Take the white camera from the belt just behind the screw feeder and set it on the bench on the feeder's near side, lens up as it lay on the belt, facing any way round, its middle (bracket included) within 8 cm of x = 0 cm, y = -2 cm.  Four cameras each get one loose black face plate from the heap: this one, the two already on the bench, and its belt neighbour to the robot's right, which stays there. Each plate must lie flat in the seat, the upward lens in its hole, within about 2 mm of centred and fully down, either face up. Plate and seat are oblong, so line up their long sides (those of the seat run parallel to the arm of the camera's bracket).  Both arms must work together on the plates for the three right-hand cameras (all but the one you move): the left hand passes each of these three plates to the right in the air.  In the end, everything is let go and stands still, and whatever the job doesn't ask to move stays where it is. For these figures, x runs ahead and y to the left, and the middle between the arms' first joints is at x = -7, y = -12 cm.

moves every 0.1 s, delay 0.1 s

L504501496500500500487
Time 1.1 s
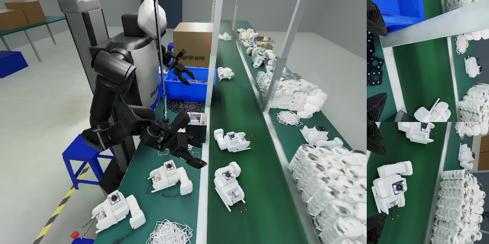C538 R526645377580559511515498401093e410635404 L522648549574560470463499407092e392607555

L508502491500500500488
L510501487500501500490e508499518
L511501487e508496522
L507503490
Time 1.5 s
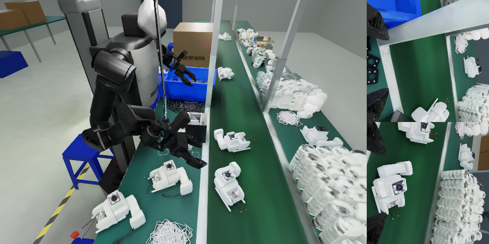C538 R526645377580559511515498401093e410635404 L525648546575560471464500407080e395608558

L507504490501501500500
L509503489501501500500e511500518
L509502487501502500500e514500522
L508504488502503501500
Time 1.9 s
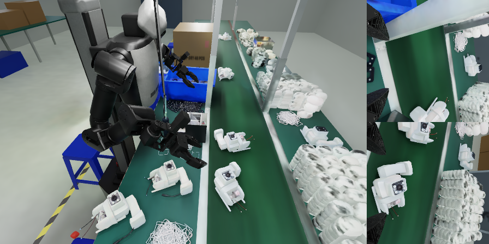C538 R526645377580559511515498401093e410635404 L528650542574560471463501407080e399608565

L509504487
L511502487501502500500
L510502487502502500500e519507514
L507501491e514502513
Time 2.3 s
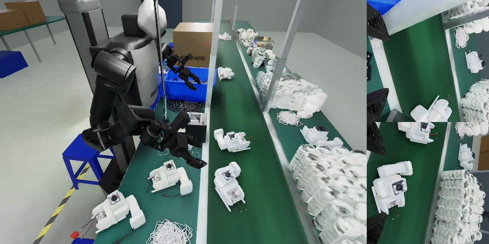C538 R526645377580559511515498401093e410635404 L532651537573562471461503408080e405611569

L506502491501502501500
L507503490502502501500
L510501487502503500500
L510502487502503501500
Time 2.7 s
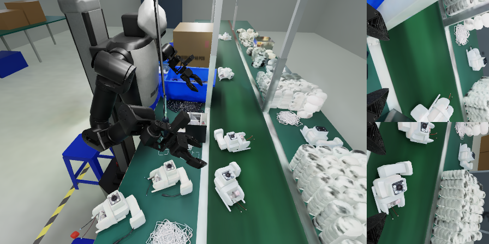C538 R526645377580559511515498401093e410635404 L534652534571564471458505409080e411613573

L510502487502503501500
L510501487502503500500e524505512
L510502487502503500500e524503512
L508503490502503501500
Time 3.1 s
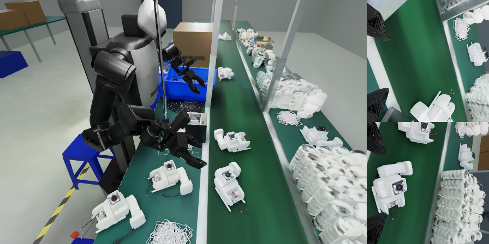C538 R526645377580559511515498401093e410635404 L538653529569565470455507411080e421617576

L508502489502503501500
L509502488502502501500
L509501487502503501500
L510501486502503500500e526499511
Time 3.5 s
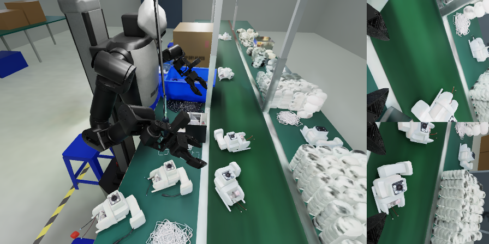C538 R526645377580559511515498401093e410635404 L541655525567568470452509413080e430620578

L510501487502503500500e527496513
L509503489503503501500
L509502489503503501500
L508501488502503501500e524498506
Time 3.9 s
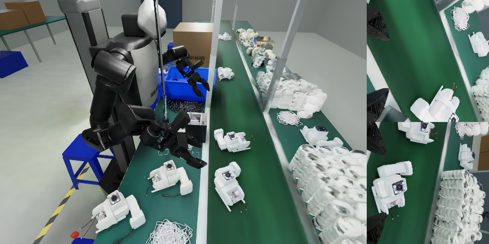C538 R526645377580559511515498401093e410635404 L544656520565570470448512415080e440621580

L509501489502503500500e524494509
L509502490503503500500
L508502487502503501500
L509501486502503501500e527496504
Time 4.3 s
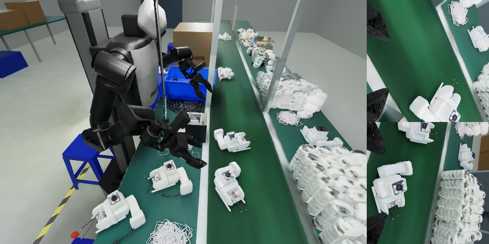C538 R526645377580559511515498401093e410635404 L547657515563571470445514418080e450620582

L509501486502503501500e528492507
L509503489503504501500
L509502488502503501500
L508502490502502501500
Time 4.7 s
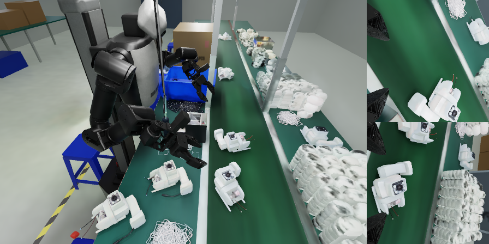C538 R526645377580559511515498401093e410635404 L550658510561573469441516421080e460619582

L507501488502503501500e523490504
L507501486502504501500e526486507
L509502490503504501500
L508501487503503501500
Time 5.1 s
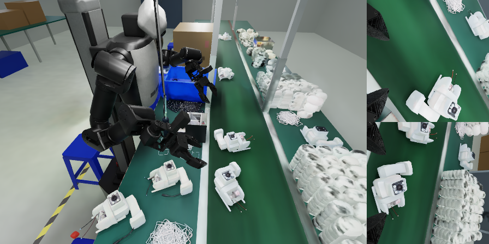C538 R526645377580559511515498401093e410635404 L553658506558575469437517424080e469617582

L508501486502503501500
L508500484501504501500e524488500
L508501487503503500500e525484503
L507502492504503500500
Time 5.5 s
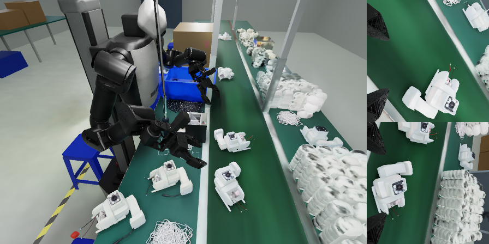C538 R526645377580559511515498401093e410635404 L556659500556577469434518427080e478616578

L505501488502503501500
L507500487502503501500
L507500485502504501500e522488496
L507500486502504501500e523484499
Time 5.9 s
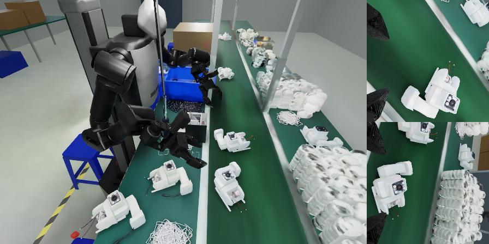C538 R526645377580559511515498401093e410635404 L558659495553579469430520431080e485615575

L508501490503504501500
L507501487503504501500
L507500486503504501500
L507499488502503501500e519486496
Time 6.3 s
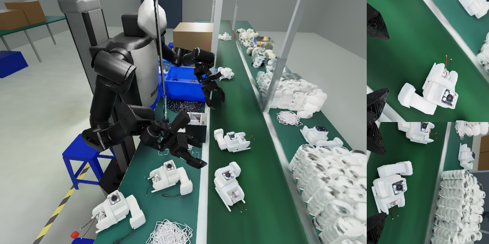C538 R526645377580559511515498401093e410635404 L561660490550581469426521436080e493611573

L507498488501503501500e519482498
L507500491503503500500
L506500487503504501500
L505499485503504501500e519487490
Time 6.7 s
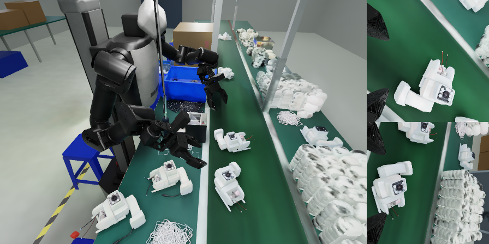C538 R526645377580559511515498401093e410635404 L563660485547582469423521440080e500607570

L507498485502504501500e519483492
L507500488503504501500
L506499487503504500500
L504499487502504500500e514486492
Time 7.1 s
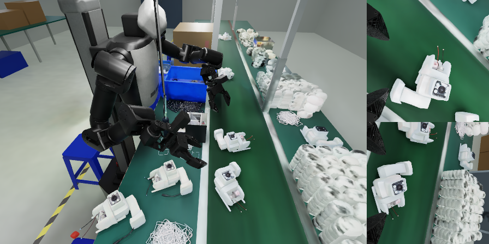C538 R526645377580559511515498401093e410635404 L565660480544584469419522445080e506602565

L504498487502504501500e515482493
L505499489503504501500
L504498486502504501500
L503498485502504501500
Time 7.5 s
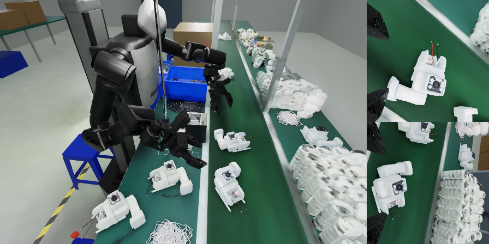C538 R526645377580559511515498401093e410635404 L566659474541586469416522450080e512597561

L504498485502504501500e514480489
L503498485502504501500e515477489
L505498489504504500500
L503498489502504501500
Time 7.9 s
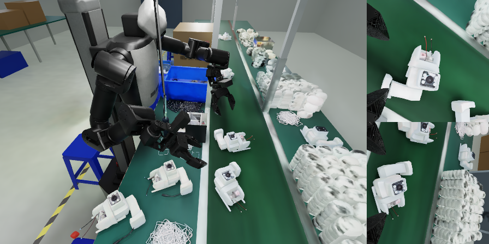C538 R526645377580559511515498401093e410635404 L567659468538587469413522456080e516592556

L502498487502504501500
L502500487502504501500e510483488
L500500484502505501500e510481487
L502500488503505500500
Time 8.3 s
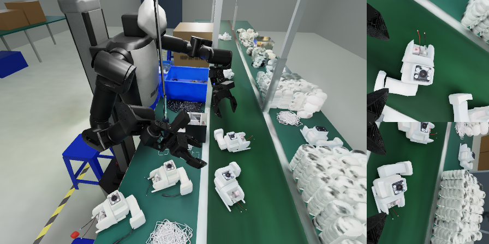C538 R526645377580559511515498401093e410635404 L567658463534589469410521462080e520588550

L501500486502505500500
L500500486502504501500
L501500488502504501500e507485486
L501499490502503500500e506484489
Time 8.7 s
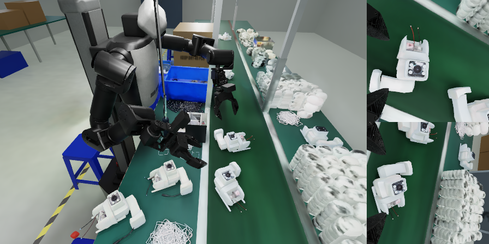C538 R526645377580559511515498401093e410635404 L567659457530590469407520468080e522584545

L502502494502503500500
L501505494502503501500
L501506495502503501500
L501505495501503500500
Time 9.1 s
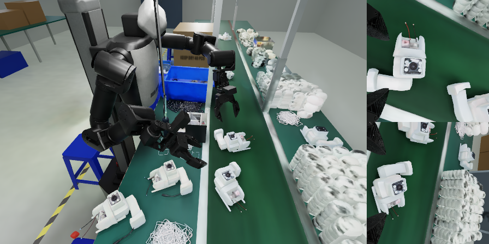C538 R526645377580559511515498401093e410635404 L567660454528591470406520473080e524580541

L501505496501502500500
L501505496501502501500
L501503495e502491495
L502503497501502500500e502491496
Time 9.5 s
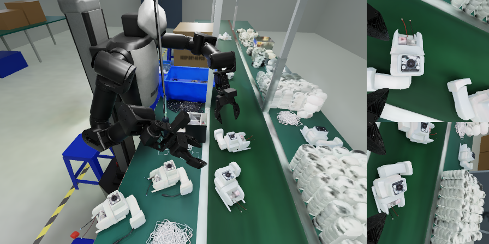C538 R526645377580559511515498401093e410635404 L567662452526592470405519476080e524579539

L502503498
L501503497501502500500
L501503496
L502503497501502500500
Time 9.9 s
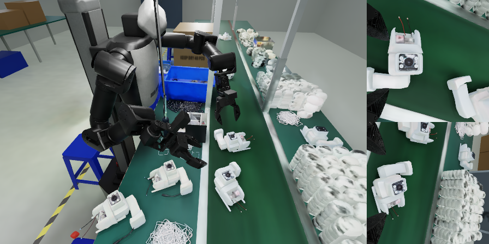C538 R526645377580559511515498401093e410635404 L567664451524592470404519479080e525577537

L501503497
L501503496501502500500
L501503496
L501503496501502500500
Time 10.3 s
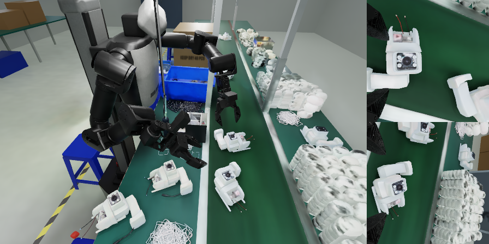C538 R526645377580559511515498401093e410635404 L568665450523593471403518482080e525577535

L501503498
hold
hold
hold
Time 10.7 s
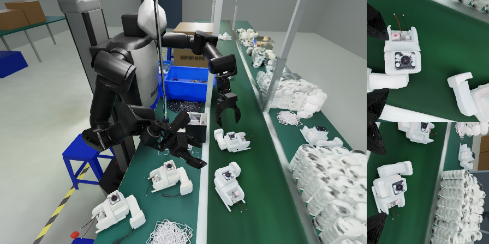C538 R526645377580559511515498401093e410635404 L568666449522593471403518483080e525577533

hold
L503505498
L505510497499499499500
L504514498
L503516498500498500500
L503515497
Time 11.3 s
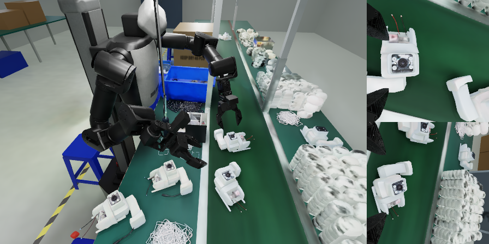C538 R526645377580559511515498401093e410635404 L570669448524592470404519482080e525579532

L503514497
L503512499500499500500
L502511499
L501511498
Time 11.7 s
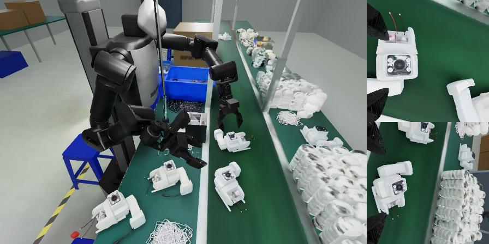C538 R526645377580559511515498401093e410635404 L572674447525592471404520480080e525581530

L500510498
L500509498
L501508499
L500508499e498509497
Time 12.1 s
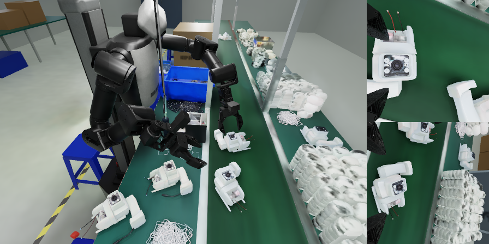C538 R526645377580559511515498401093e410635404 L573677446525592471404520480080e524583528

L500507499e498509497
L498506497
L500505498
L500506498
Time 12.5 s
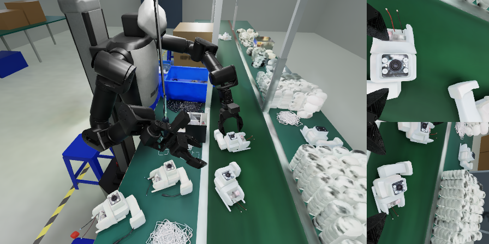C538 R526645377580559511515498401093e410635404 L573679446525592471404520480080e524585527

L500506498
L499507499
L499506499
L499507499
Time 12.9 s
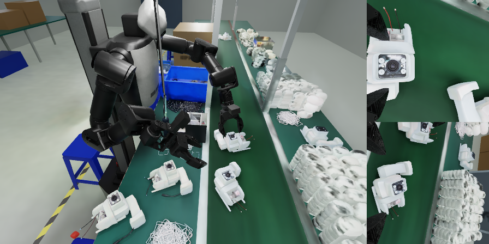C538 R526645377580559511515498401093e410635404 L574681445525592471404520480080e523586526

L500506499
L500507499
L500505499
L498504500
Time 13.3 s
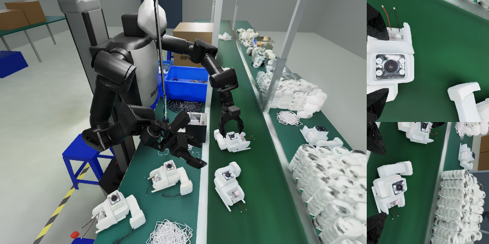C538 R526645377580559511515498401093e410635404 L574683444525592471404520480080e523587525

L498502500
L499502501
hold
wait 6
L499500500500499500460
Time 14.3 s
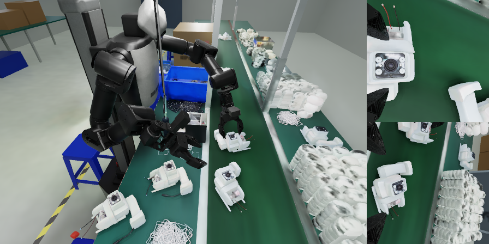C538 R526645377580559511515498401093e410635404 L574683444525592471404520480080e523587525

L499500500500499500460
L499500499500500500460
L502499500500500499460
L502499500500500499460
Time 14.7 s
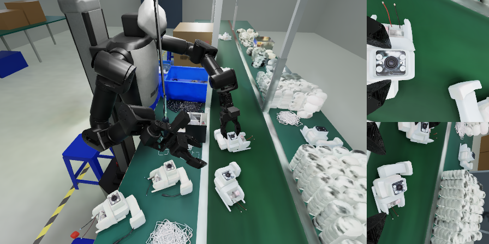C538 R526645377580559511515498401093e410635404 L573684444525592471404519480054e523587525

L502499500500499499460
L502499500500499500460
hold
hold
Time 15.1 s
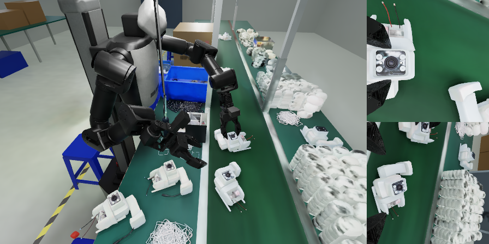C538 R526645377580559511515498401093e410635404 L574684444525592471404520479054e523587525

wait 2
L500484500
L500470500
L501452499499503499490
L499443501499505499490
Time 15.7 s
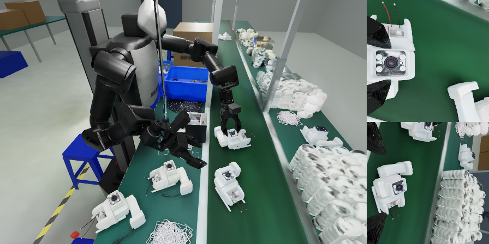C538 R526645377580559511515498401093e410635404 L573676445524593472404519480054e524583527

L496441507499511500490
L494443510499516500490e503466529
L490451522500518498490e498469539
L482457527500519499490
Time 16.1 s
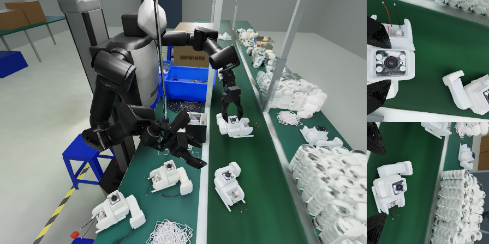C538 R526645377580559511515498401093e410635404 L570654449519593468402519497054e526570536

L484474523500513500490
L491488516500507499490
L490495512500506500490
L491493511500506500490
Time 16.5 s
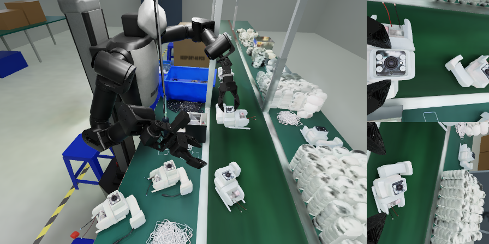C538 R526645377580559511515498401093e410635404 L565645457513593465403519514054e523562549

L493493511500505500490
L492493511500505500490
L491494511500506500490
L493495508499504500490
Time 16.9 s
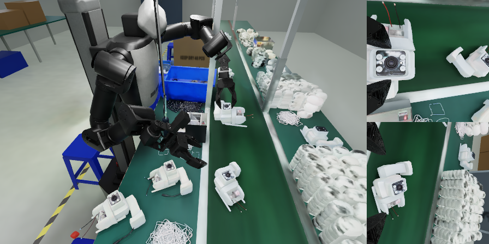C538 R526645377580559511515498401093e410635404 L562643462511593464404519522054e522560555

L493495509500504500490
L491495510500505500490
L491495510500505500490e493500515
L491495511500505500490
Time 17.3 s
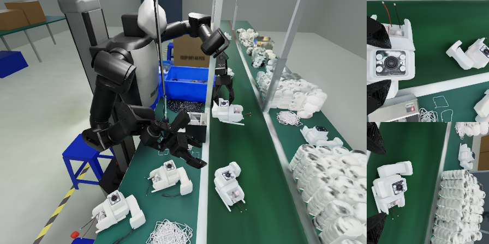C538 R526645377580559511515498401093e410635404 L559641465508593463406520528054e519558560

L490495510499505500490
L489495510500505500490
L490495511500505500490
L491495509500505500490
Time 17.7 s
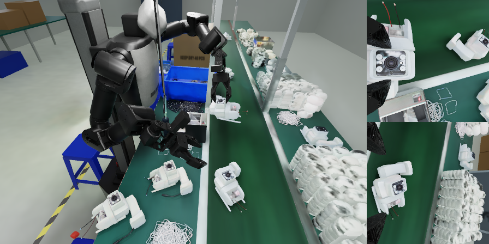C538 R526645377580559511515498401093e410635404 L555639470506593463408520535053e517558565

L492496510500505501490
L491495510500505501490
L491495511500505500490
L490495510500505500490
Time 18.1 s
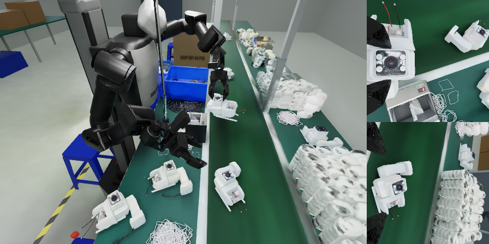C538 R526645377580559511515498401093e410635404 L551638474503593463411519541053e514556570

L489495511500505500490
L490495511500505500490
L490495511499505500490
L491496509499505500490e491505512
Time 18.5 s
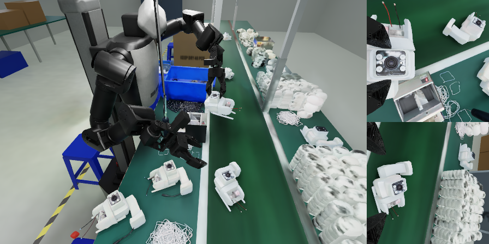C538 R526645377580559511515498401093e410635404 L547636478500593462414520548053e510556575

L491496509500505501490
L489495508500505501490
L489495509500505500490
L490495510500505500490
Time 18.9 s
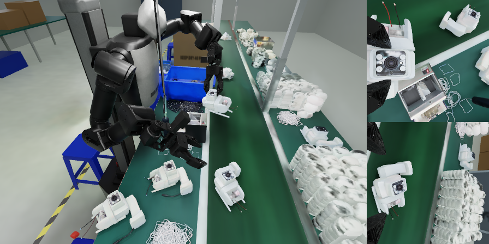C538 R526645377580559511515498401093e410635404 L544634482497593462418519554053e507557579

L490495510500505500490
L490495510499505500490
L489495511499505500490
L490496510500504500490
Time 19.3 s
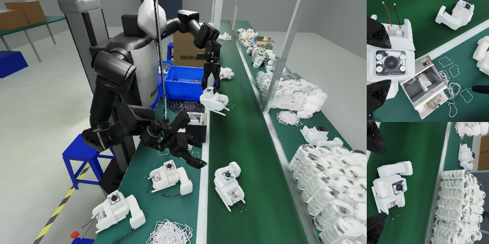C538 R526645377580559511515498401093e410635404 L540632486495592462422520560053e503557584

L490496509500505500490
L489496509500505500490
L489496510500505501490
L489496510500505501490
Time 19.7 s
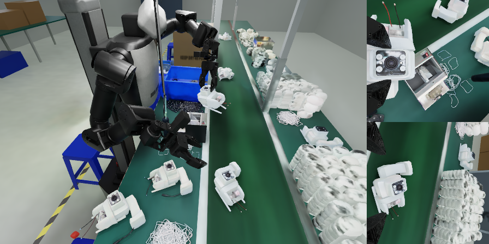C538 R526645377580559511515498401093e410635404 L536631490492592463427520565053e498558587

L490496510500505500490
L489496510500505500490
L489496510500505500490
L490496509500505500490
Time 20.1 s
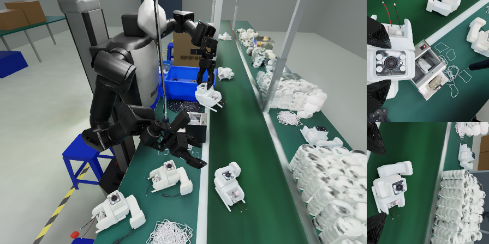C538 R526645377580559511515498401093e410635404 L532629494489593464432520570053e495559591

L489497508500505500490
L488497509500505500490e490508507
L488497510500505501490e489508508
L488497509499505501490
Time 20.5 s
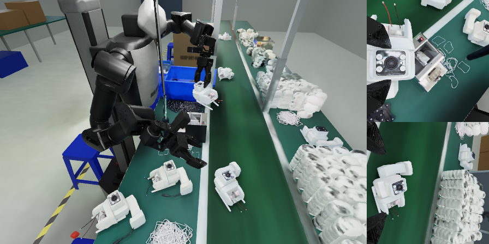C538 R526645377580559511515498401093e410635404 L527628498487593465437519575053e491560593

L488497509500505500490
L488497509500505500490
L488497508499505500490
L490497509500504500490
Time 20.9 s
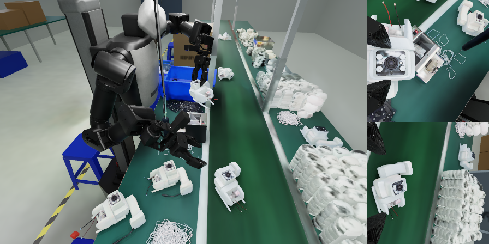C538 R526645377580559511515498401093e410635404 L523627501484593466443519580053e486562596

L489498509500504500490
L488498508500505500490
L487499508500505500490
L487499508500505500490
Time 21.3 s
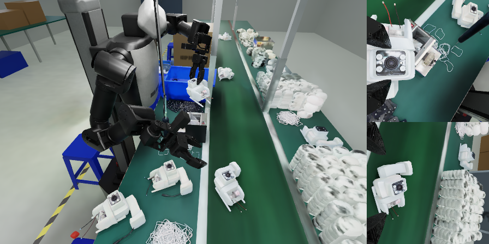C538 R526645377580559511515498401093e410635404 L518627505482593467448519583053e482563598

L487499509500505500490
L487499509500505500490
L487499508500505501490
L488499507499505501490
